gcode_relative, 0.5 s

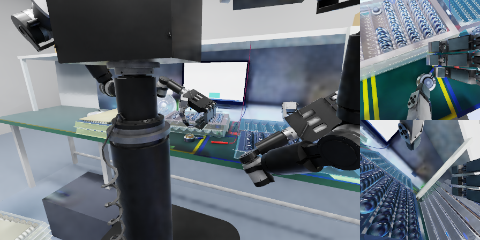R 344 -467 205, 94 -1 -35, 1 100 0, 114, tips -112 -40 144, -162 -174 131, -137 -196 130, -109 -214 123. L 392 1 82, 24 37 -90, 45 -86 -23, 21, tips -111 68 129, -106 108 123, -69 110 122, -48 131 116. Camera -409 -269 353, 88 38 -28, 39 -92 -1

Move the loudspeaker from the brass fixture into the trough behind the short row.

T2 G91 G1 X96.5 Y38.2 Z45.7 A-7.1 B-9.4 C24.8 S19.8
